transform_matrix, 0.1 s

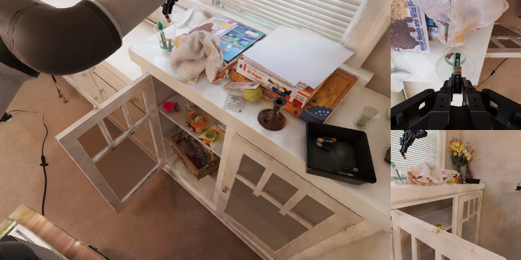R 883 100 582, 6 33 -94, -98 17 0, 13. Camera 166 -397 993, 53 28 -80, 47 -88 0
matrix: -0.165 -0.985 0.056 0.883 -0.929 0.174 0.325 0.100 -0.330 0.002 -0.944 0.582; gripper: 0.013

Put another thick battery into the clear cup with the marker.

matrix: -0.166 -0.985 0.055 0.884 -0.929 0.175 0.325 0.100 -0.330 0.003 -0.944 0.574; gripper: 0.000
